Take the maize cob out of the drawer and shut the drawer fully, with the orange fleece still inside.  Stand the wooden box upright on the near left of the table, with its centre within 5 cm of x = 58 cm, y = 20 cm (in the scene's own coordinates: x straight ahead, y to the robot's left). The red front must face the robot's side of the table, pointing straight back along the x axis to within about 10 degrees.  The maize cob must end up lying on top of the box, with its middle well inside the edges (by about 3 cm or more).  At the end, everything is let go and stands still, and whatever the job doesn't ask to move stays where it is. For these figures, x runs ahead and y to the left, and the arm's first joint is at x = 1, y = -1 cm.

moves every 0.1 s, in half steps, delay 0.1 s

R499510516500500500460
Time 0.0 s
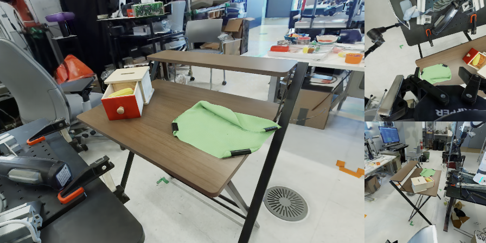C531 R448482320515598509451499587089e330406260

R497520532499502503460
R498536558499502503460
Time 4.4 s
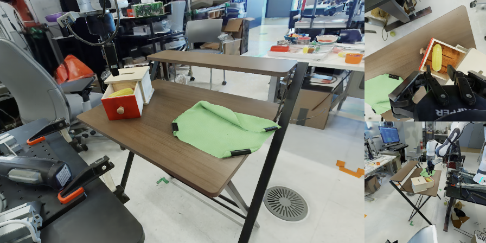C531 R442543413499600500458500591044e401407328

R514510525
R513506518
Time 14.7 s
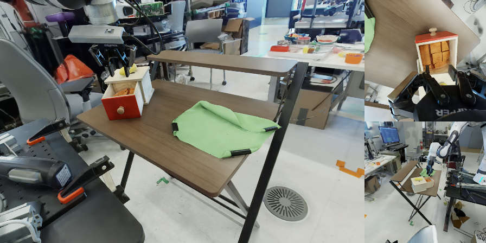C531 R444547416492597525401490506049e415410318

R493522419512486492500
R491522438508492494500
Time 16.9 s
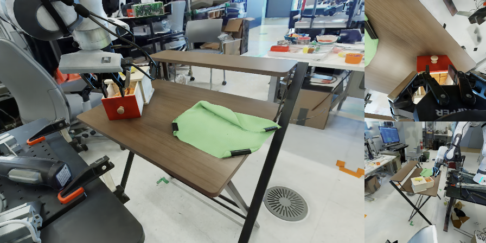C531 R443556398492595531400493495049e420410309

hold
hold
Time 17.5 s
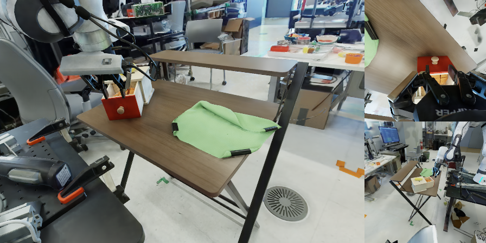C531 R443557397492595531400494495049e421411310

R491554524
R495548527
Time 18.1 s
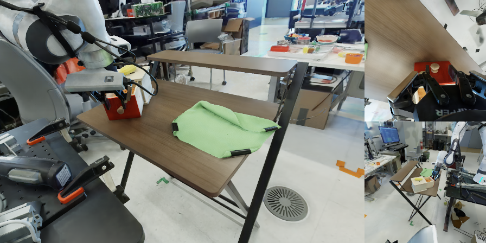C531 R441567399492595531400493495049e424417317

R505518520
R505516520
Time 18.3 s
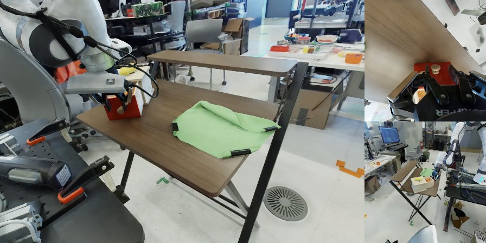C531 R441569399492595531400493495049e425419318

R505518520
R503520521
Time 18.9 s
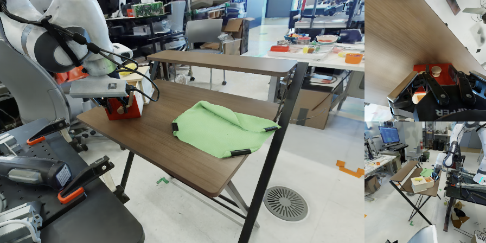C531 R441572401492595531400493495049e426421320

R506502513
R502502510
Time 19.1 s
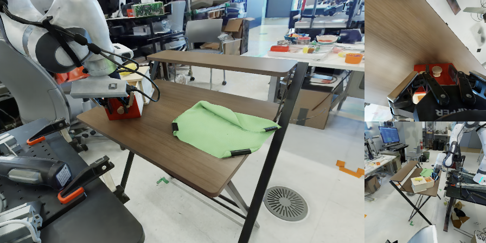C531 R441572401492595531400493496049e426422321

R501502506
hold
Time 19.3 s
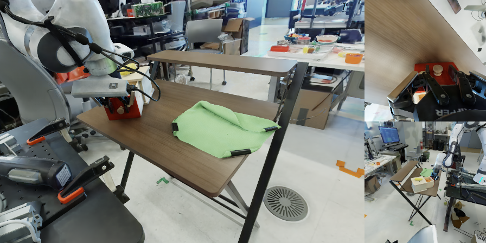C531 R442572402493595531400494497049e426422321

hold
hold
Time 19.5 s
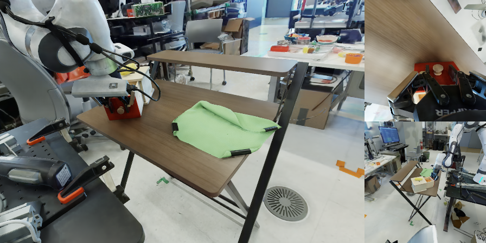C531 R442572403493595531400493497049e426422322

hold
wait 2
R499500498498500501460
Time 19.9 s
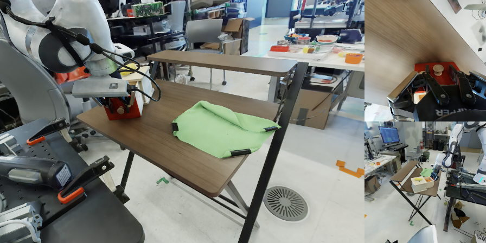C531 R442572402493595531400493497049e426422322

R499500498498500501460
R499500498498500501460
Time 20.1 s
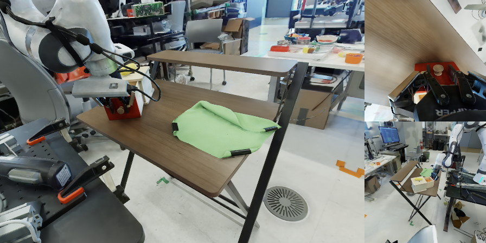C531 R442572402493595531400493497040e426422322

R499500498498500501464
R499500498498498501474
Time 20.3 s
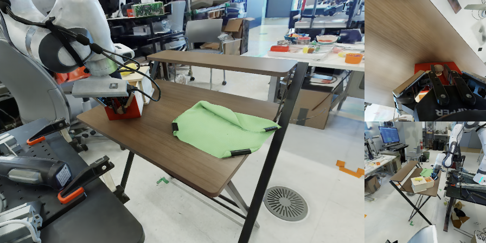C531 R442572402493595531400493497025e426422322

R498500496498498501478
R488496497500506500478
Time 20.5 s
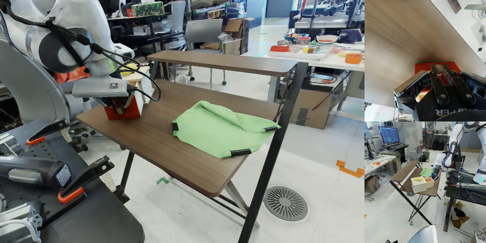C531 R442572403493595531400493497023e426422322

R475490498500514500478
R457488498500526500490
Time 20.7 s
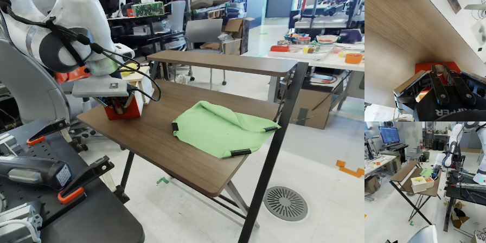C531 R442572403493595531400493498023e426422322

R441488497500534500490
R430488493502540499490
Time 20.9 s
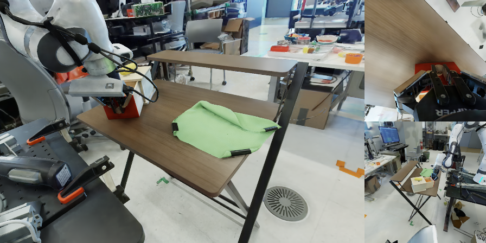C531 R439572404494595531400492504023e424422324

R424486489501542497490
R424486485501544497490
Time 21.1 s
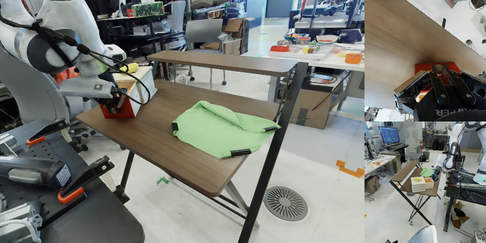C531 R435573405496595531401491514023e420421328

R428486483500544496490
R430486478500544496490
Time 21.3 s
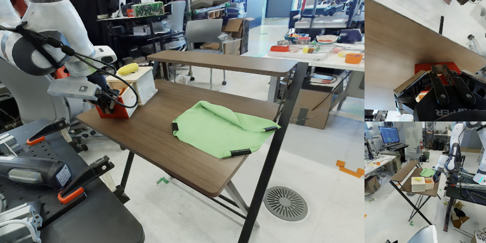C531 R429573405499595531403491525023e415419332

R431486475500544496490
R428486469500544496490
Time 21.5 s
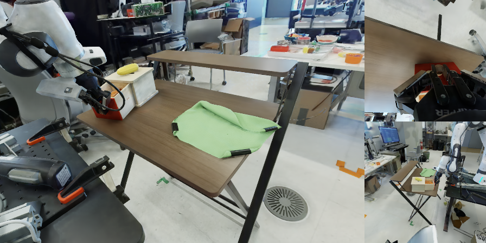C531 R424573405503595531407491535023e409418337

R428486465500546496490
R427488461500544496490
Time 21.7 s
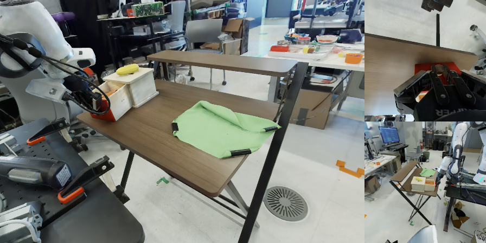C531 R418573405506595530411491546023e402418340

R426488455499544494490
R429486443499540494490
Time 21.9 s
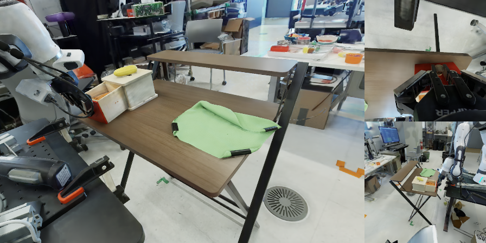C531 R412573404509595529417491555023e396417343

R431486433499536494490
R449490429499524494490
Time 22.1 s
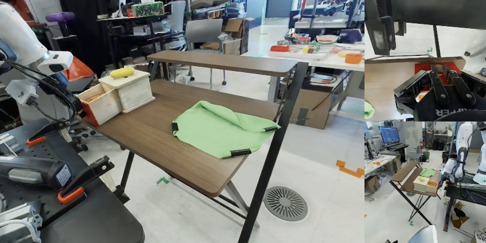C531 R405573403512595528423491564023e389417346

R467492429499516494490
R501494451500510496490
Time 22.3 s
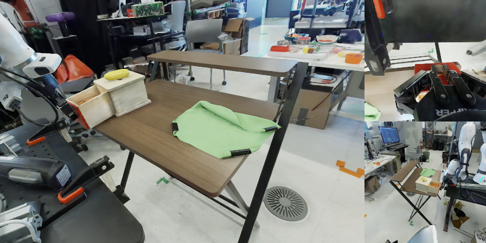C531 R400573400514595527427492568023e385417347

R525496473500508496490
R551496500500506496490e505498497
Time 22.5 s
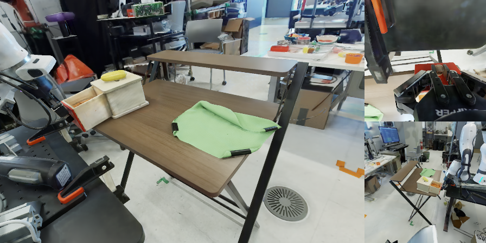C531 R398573398515595527428492569023e384417347

R571496520500506496490
R588496536500504496490
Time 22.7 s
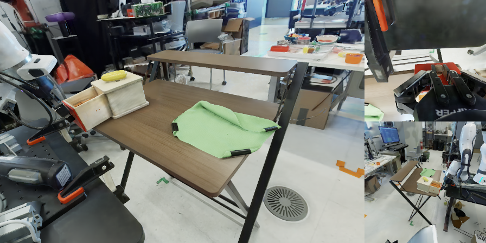C531 R400573399515595527428492569023e384417347

R591496548
R586494548
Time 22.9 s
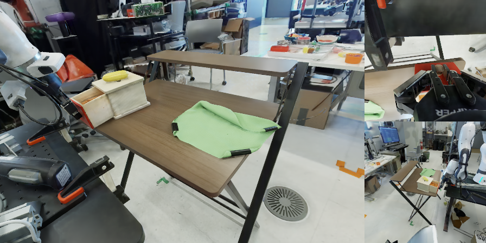C531 R406572402516595527429492570023e385417347

R578494543
R565494536
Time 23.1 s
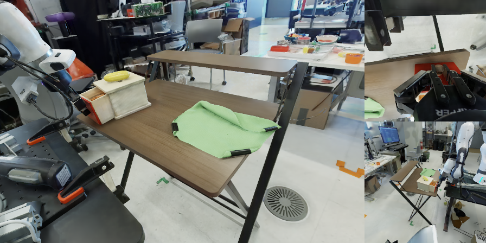C531 R411572406516595527430492571023e386417347

R555496532
R548496526
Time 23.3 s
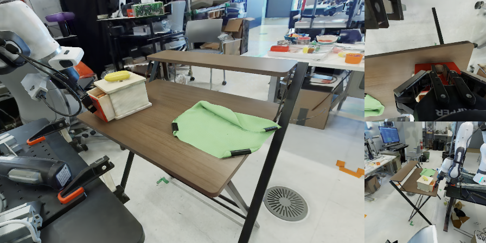C531 R415571409516595526430492571023e386418347

R543496522
R536496516
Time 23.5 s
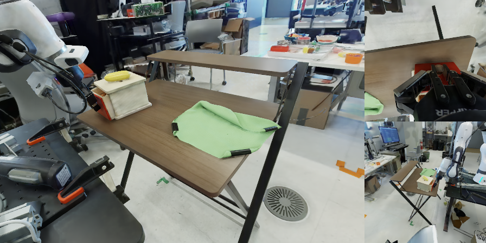C531 R418571412516595526431492571023e386418348

R533496513
R531496510
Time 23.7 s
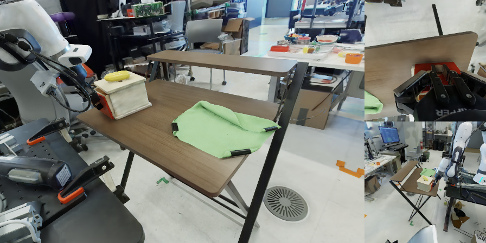C531 R419571413516595526431492572023e386418348

R528498507
R528498507
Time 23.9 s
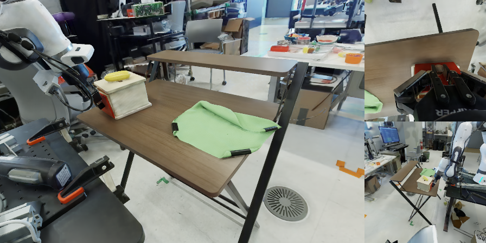C531 R421571414516595526431492572023e386419348

R528496509
R525496506
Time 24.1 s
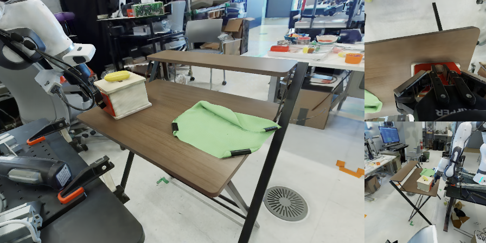C531 R421571415516595526431492572023e386419349

R521496503
R518498500
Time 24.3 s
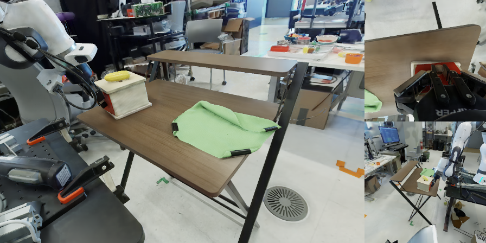C531 R422571416516595526431492572023e387419349

R517498499
R514498498
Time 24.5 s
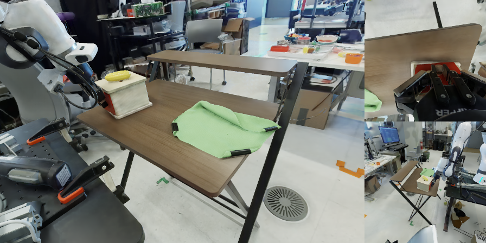C531 R423571416516595526430492571023e387419349

R510498498
R506498499
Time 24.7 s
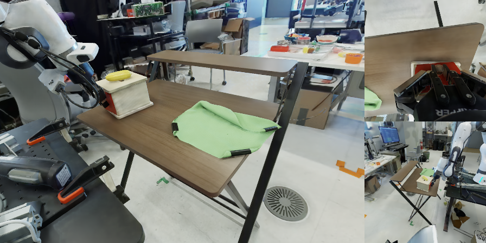C531 R424571416517595526429493570023e387419349

R504498498
R504498498
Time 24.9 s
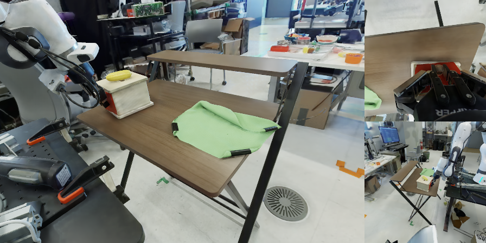C531 R424571416517595526429493570023e387419349

hold
hold
R502498499502502499538
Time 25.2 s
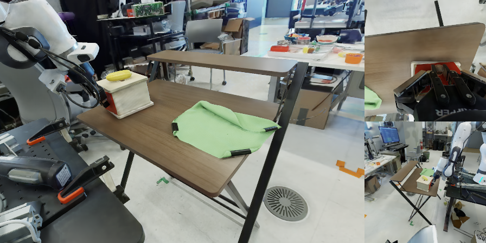C531 R424571416517595526429493570023e387419349

R502498499502502499538
R502498499502502499537
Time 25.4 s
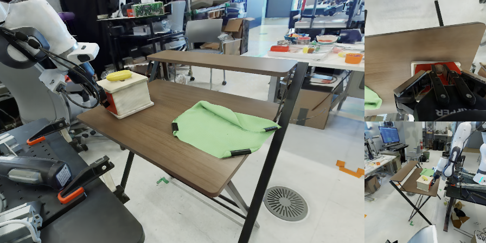C531 R425571416517595526429493570028e387420349

R497500499500500500528
R489480494500500500519
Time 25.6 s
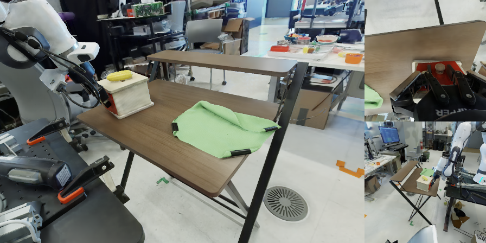C531 R425571416518595527430493571045e387419349

R482462489500500500510
R469420477
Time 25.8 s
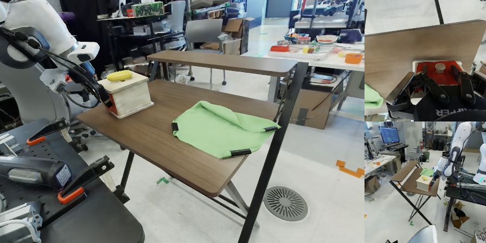C531 R425570416518595527430493571059e386419349

R459384464
R452378458
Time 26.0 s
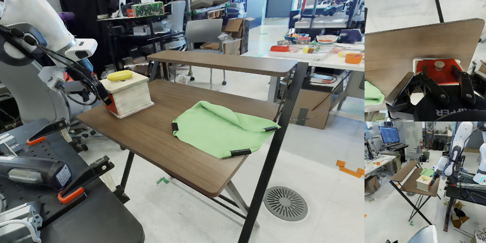C531 R425566416520594528430494571060e383417347

R446388455497498508500
R452426458496500511500
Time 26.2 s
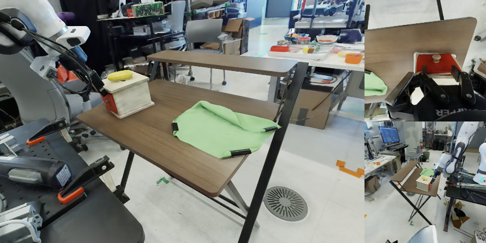C531 R424557415522593528429495570060e377411342

R463462460494502511500
R473488466493504510500
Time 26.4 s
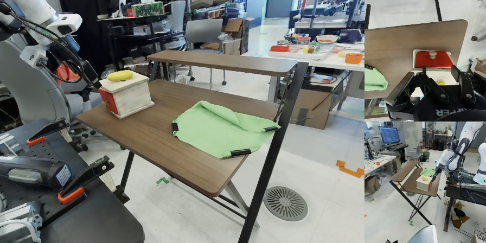C531 R422551414521593529428494569060e374407338

R480502472495504509500
R481504478495504509500
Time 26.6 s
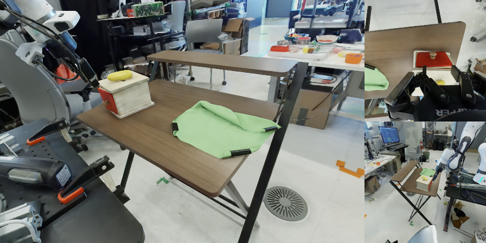C531 R421550413520594529428494569060e373405336

R480504481495504509500
R481500487496502506500
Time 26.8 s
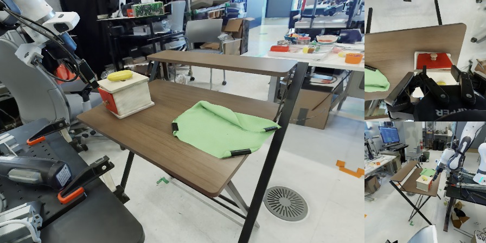C531 R421550411519594528429494570060e373405336

R486496493
R492494497
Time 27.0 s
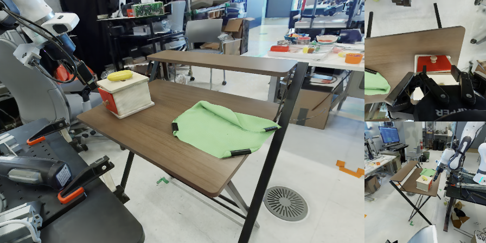C531 R419551411518595526429494571060e373405335

R496496497
hold
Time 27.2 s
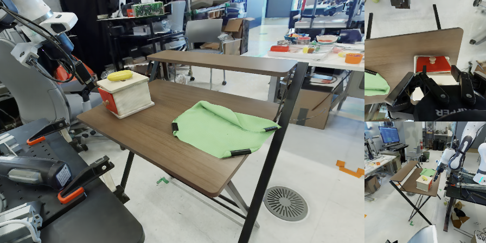C531 R418550410517595526429493570060e373404334

hold
hold
